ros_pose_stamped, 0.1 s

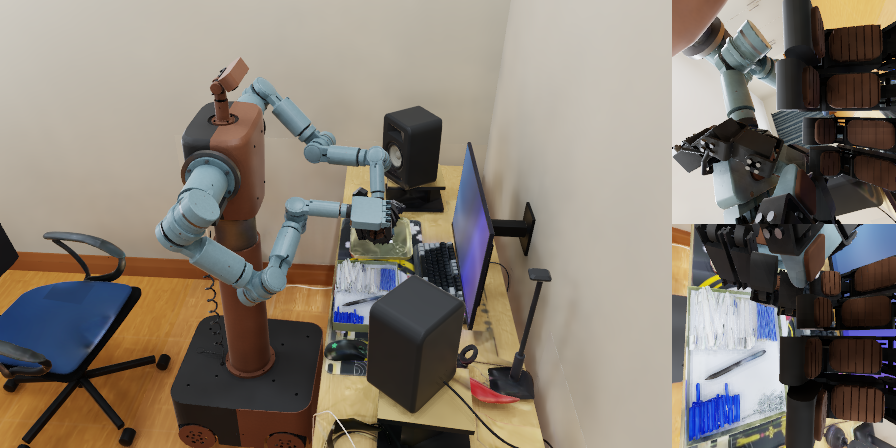R 481 -72 245, 1 32 -95, -92 37 12, 0, tips -70 -85 94, -68 -97 102, -40 -87 81, -14 -82 62, 5 -92 53. L 461 -74 248, -37 -72 58, -21 -55 -81, 7, tips -71 86 97, -68 103 101, -42 104 94, -12 82 60, 8 92 54. Camera 495 -1561 1272, -9 82 -56, 99 10 0
right_pose: {position: {x: 0.4807, y: -0.0722, z: 0.2447}, orientation: {x: -0.545, y: 0.823, z: 0.133, w: 0.095}}
right_gripper: {position: 0.0000}
right_thumb: {thumb_x: -0.0701, thumb_y: -0.0852, thumb_z: 0.0941}
right_index: {index_x: -0.0680, index_y: -0.0966, index_z: 0.1019}
right_middle: {middle_x: -0.0396, middle_y: -0.0874, middle_z: 0.0808}
right_ring: {ring_x: -0.0141, ring_y: -0.0816, ring_z: 0.0618}
right_little: {little_x: 0.0054, little_y: -0.0919, little_z: 0.0527}
left_pose: {position: {x: 0.4610, y: -0.0738, z: 0.2478}, orientation: {x: -0.120, y: -0.440, z: 0.871, w: 0.184}}
left_gripper: {position: 0.0065}
left_thumb: {thumb_x: -0.0714, thumb_y: 0.0857, thumb_z: 0.0965}
left_index: {index_x: -0.0676, index_y: 0.1031, index_z: 0.1014}
left_middle: {middle_x: -0.0419, middle_y: 0.1038, middle_z: 0.0943}
left_ring: {ring_x: -0.0121, ring_y: 0.0820, ring_z: 0.0601}
left_little: {little_x: 0.0082, little_y: 0.0922, little_z: 0.0540}

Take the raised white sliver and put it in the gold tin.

right_pose: {position: {x: 0.4808, y: -0.0721, z: 0.2448}, orientation: {x: -0.545, y: 0.823, z: 0.133, w: 0.095}}
right_gripper: {position: 0.0136}
right_thumb: {thumb_x: -0.0700, thumb_y: -0.0845, thumb_z: 0.0950}
right_index: {index_x: -0.0680, index_y: -0.0966, index_z: 0.1018}
right_middle: {middle_x: -0.0434, middle_y: -0.1004, middle_z: 0.0955}
right_ring: {ring_x: -0.0141, ring_y: -0.0816, ring_z: 0.0617}
left_pose: {position: {x: 0.4611, y: -0.0740, z: 0.2474}, orientation: {x: -0.119, y: -0.440, z: 0.871, w: 0.184}}
left_gripper: {position: 0.0055}
left_thumb: {thumb_x: -0.0716, thumb_y: 0.0855, thumb_z: 0.0968}
left_index: {index_x: -0.0677, index_y: 0.1034, index_z: 0.1016}
left_ring: {ring_x: -0.0121, ring_y: 0.0821, ring_z: 0.0604}
left_little: {little_x: 0.0082, little_y: 0.0921, little_z: 0.0538}
